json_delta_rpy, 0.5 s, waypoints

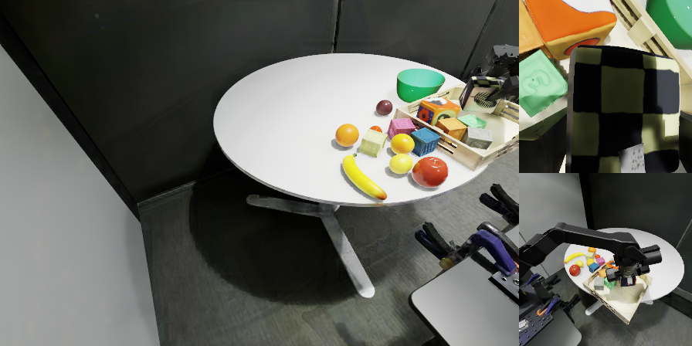R 418 -315 113, 38 14 -91, 73 -66 20, 67. Camera 42 543 527, 68 -22 -70, -41 -91 -10

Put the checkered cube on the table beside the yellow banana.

{"arm": {"position": {"x": 11.8, "y": 95.7, "z": 103.6}, "rotation": {"roll": 0.9, "pitch": 0.6, "yaw": -0.1}, "grip": 0.32}}
